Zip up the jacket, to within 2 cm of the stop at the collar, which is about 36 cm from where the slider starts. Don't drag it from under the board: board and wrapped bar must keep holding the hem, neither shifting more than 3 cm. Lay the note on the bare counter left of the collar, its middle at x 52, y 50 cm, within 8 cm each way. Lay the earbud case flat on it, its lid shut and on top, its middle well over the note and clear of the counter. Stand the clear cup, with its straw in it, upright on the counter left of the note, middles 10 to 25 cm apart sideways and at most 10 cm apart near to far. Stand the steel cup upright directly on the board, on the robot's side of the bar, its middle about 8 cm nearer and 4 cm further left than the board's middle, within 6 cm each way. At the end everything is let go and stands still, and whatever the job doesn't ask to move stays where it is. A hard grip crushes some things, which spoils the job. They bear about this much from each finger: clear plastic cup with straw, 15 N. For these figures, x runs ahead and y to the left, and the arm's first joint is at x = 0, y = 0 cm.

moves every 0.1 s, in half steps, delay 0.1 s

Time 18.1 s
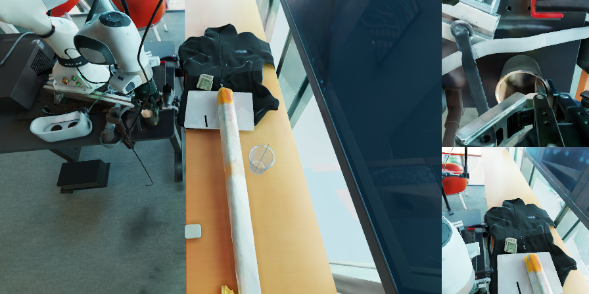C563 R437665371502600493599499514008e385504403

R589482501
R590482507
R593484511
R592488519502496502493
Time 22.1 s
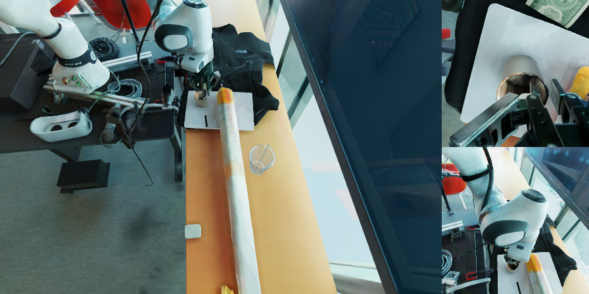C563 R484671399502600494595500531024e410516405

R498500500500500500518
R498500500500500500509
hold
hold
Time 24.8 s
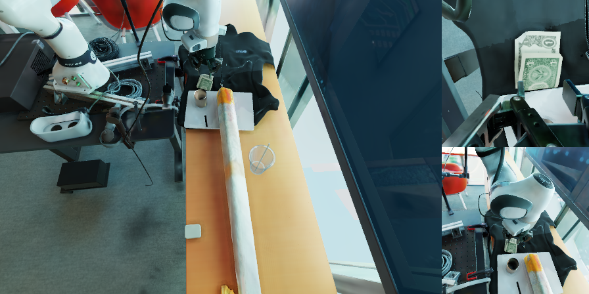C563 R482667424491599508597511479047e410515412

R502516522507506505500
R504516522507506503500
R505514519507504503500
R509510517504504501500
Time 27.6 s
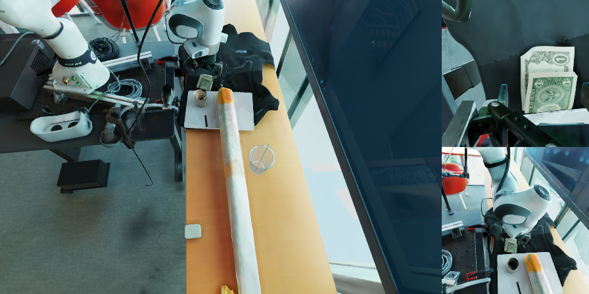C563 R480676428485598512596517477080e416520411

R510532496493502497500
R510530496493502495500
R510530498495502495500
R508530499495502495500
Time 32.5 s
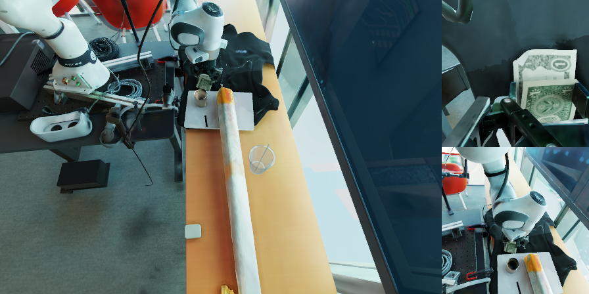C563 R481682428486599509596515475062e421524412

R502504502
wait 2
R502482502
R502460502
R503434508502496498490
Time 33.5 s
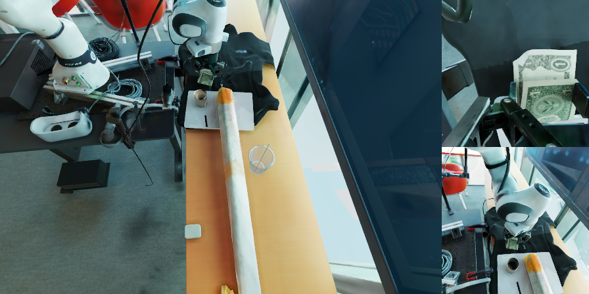C563 R483675431486599509597515481062e418521413

R508452586501460496490
R511472589501456494490
R515482589501454494490
R519486586501452494490
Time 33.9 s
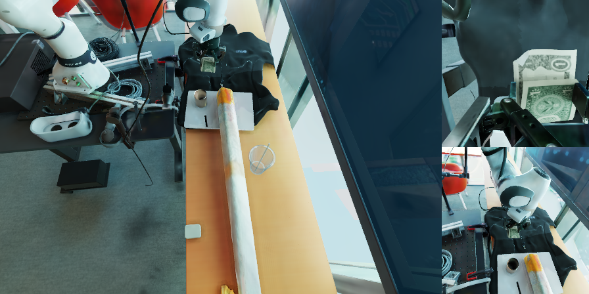C563 R485669444487599508599513501062e415519418

R522492585501450494490
R527494587501450494490
R527496589501448496490
R527496589501448496490
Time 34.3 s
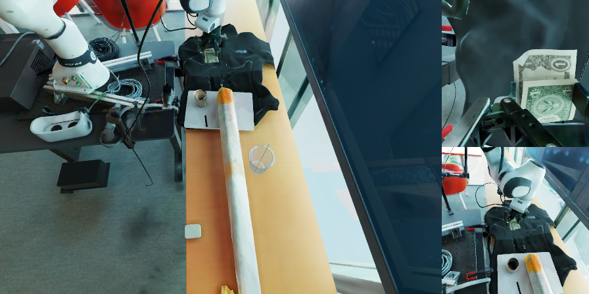C563 R487668457488599505596510526062e417521422

R527496591501448496490
R529496590501448494490
R529496590501446494490
R530496592501446494490
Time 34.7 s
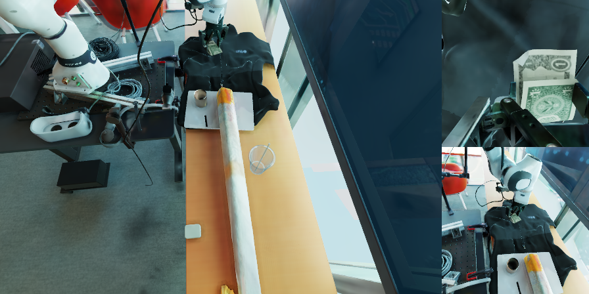C563 R490669471489599503586508551062e421524426

R530496592501446494490
R530496592501446494490
R530496594501446494490
R530496594501446494490
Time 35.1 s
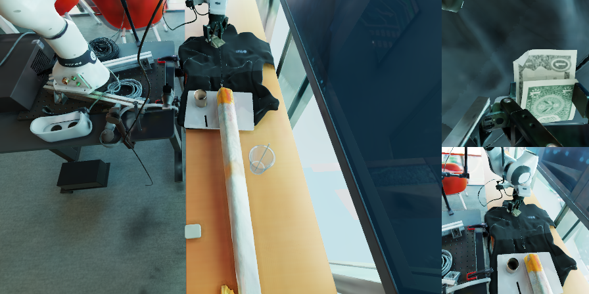C563 R493669484491600501569505573062e424528431

R530496594501448494490
R530496596501448494490
R530496596503448495490
R532494596503450495490
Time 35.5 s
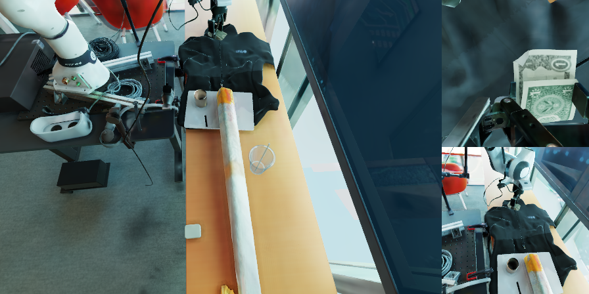C563 R496669498494600500547503588062e427534436

R533494598503450493490
R533496598501452494490
R531496600501452494490
R527496601501456496490
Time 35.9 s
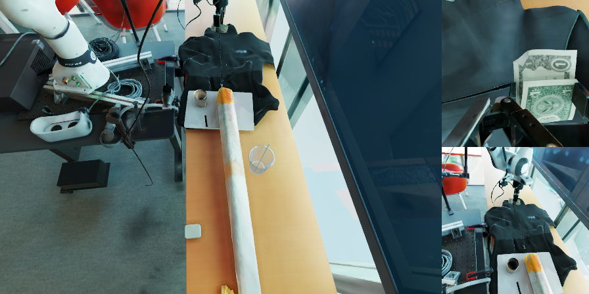C563 R500669511496600500523501597062e429540442

R525498603501460496490
R519498602501466496490
R515500603501470496490
R505502605501478496490
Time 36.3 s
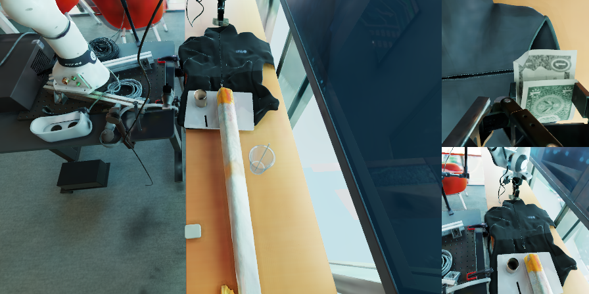C563 R501670525498600499503501600062e430547449

R501502603501484496490
R493504603502490498490
R488506599502494498490
R486516596
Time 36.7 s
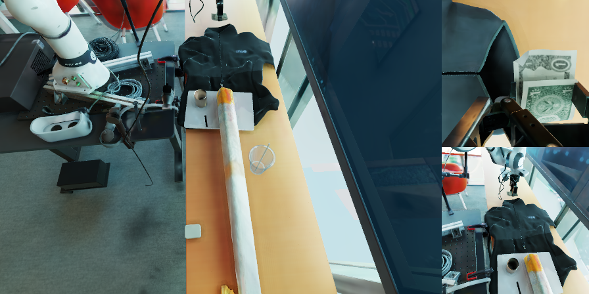C563 R499672539498600499495500600062e430555456

R485524592
R489540569
R494550548
R501546528499504496490
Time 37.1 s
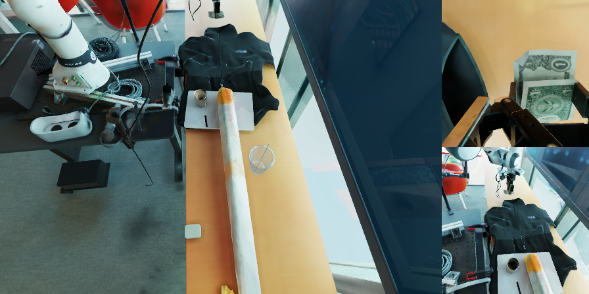C563 R494677551498600500492500600062e428563463

R507540517501506496490
R513528514501506494490
R514520514503504493490
R515514516503504491490
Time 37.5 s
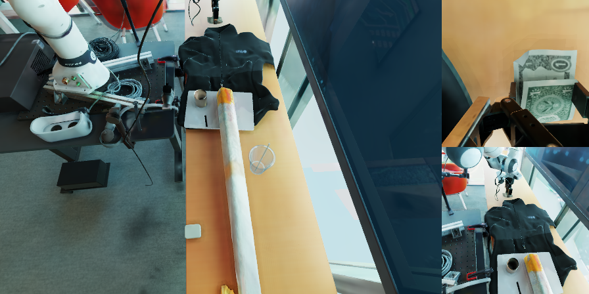C563 R493685552496600499492501600062e428569466

R513506518503504491490
R513504518503504491490
R514504520505504491490
R513506518505504491490
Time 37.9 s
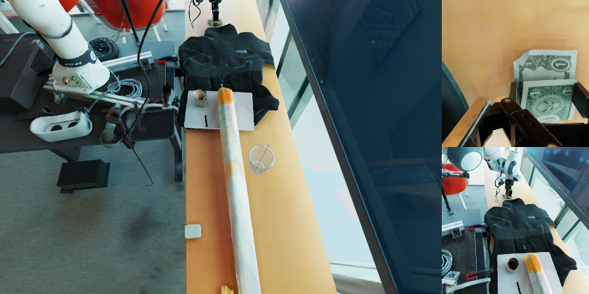C563 R493688551496600498492501600062e428571466

R513510518505504493490
R513506516503504493490
R513500518503504493490
R513494518503504491490
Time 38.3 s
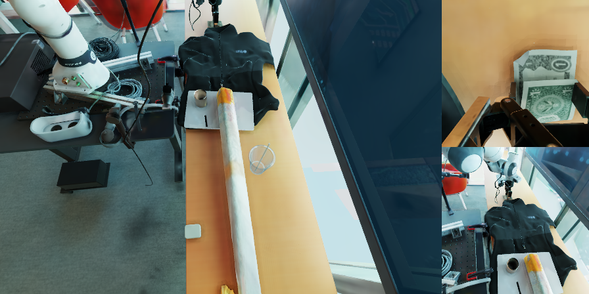C563 R493691551496600499492501600062e428573467

R513490518503504491490
R513490516503504493490
R513490514503504493490
R510492512503502493490
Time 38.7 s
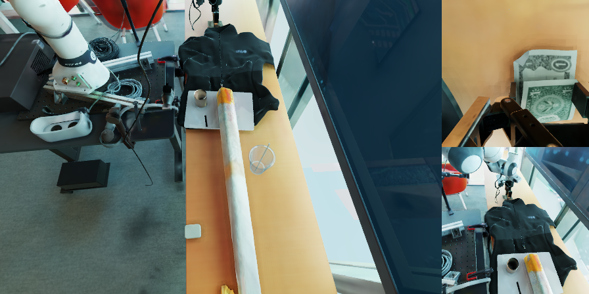C563 R493691552497600499493501600062e428574467

R508496509
R503498504
hold
hold
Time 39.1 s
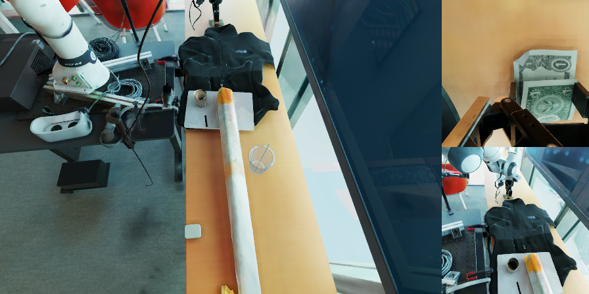C563 R495690554500600500494500600062e427574468

hold
R499498496
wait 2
R498498498
R498498498
R498498498
R498498498
R498498498
R498498498
R498498498
R498498498
R498498498
hold
R498498498
R498498498500500500516
R498498498500500500516
R498498498500500500516
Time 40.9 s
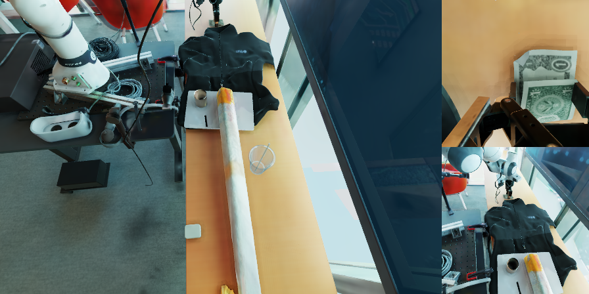C563 R495690554500600500494500600065e427573468

R500500498500500500510
hold
hold
hold
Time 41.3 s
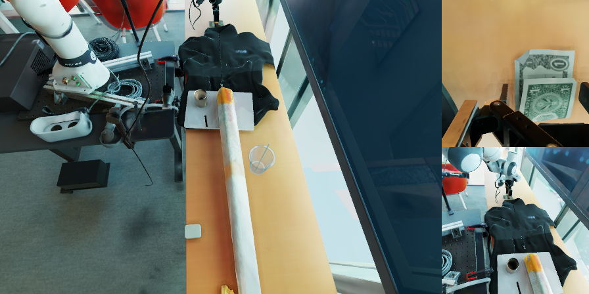C563 R495690554500600500493500600078e427572468

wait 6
R500478502
R502458502
R504432497
R503414491
R503412471
R502416451497502507500
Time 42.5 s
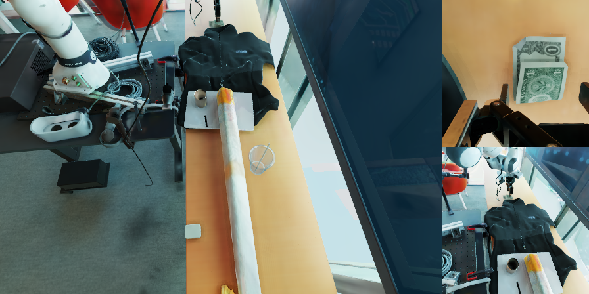C563 R497681554503600501493499600078e428568466

R502436427497502509500
R502454413497502509500
R498472405497500509500
R499480407499498508500
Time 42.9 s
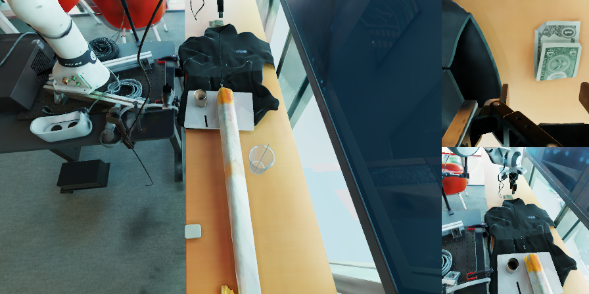C563 R501672545503600499495501600078e429558461

R497486411503500508500
R498486415505502507500
R496486416505508505500
R496484416505512505500
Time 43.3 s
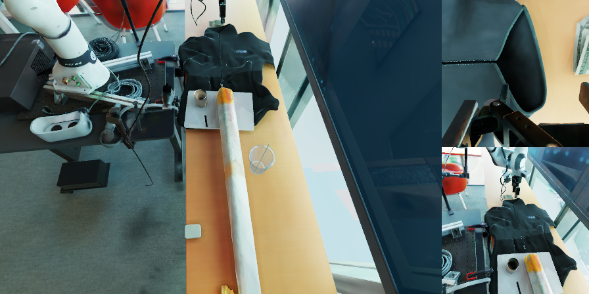C563 R504671530502600498497502600078e430551453

R494484416505518505500
R492484416503524504500
R492486414502534502500
R490486416502540502500
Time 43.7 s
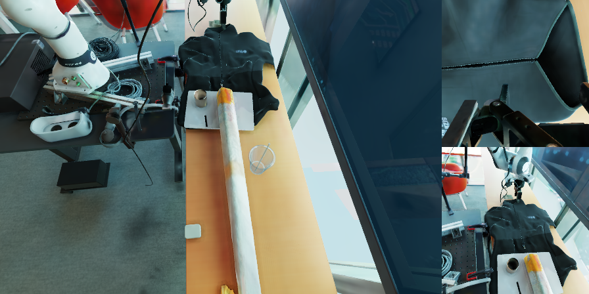C563 R505671516500600499507501600078e430544445

R488486417504544501500
R488486417504546501500
R488486417504548501500
R488486419502550500500
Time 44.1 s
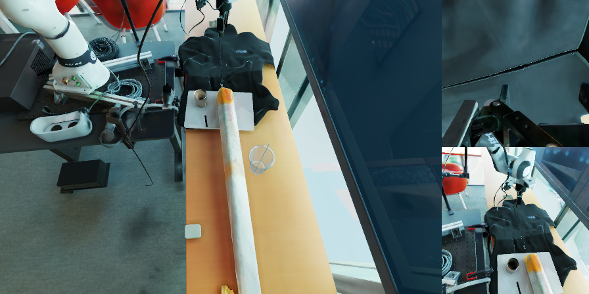C563 R504671502500600499528501596078e428538440

R489486421502550500500
R489486423504550499500
R491486424504550499500
R493484424504550499500
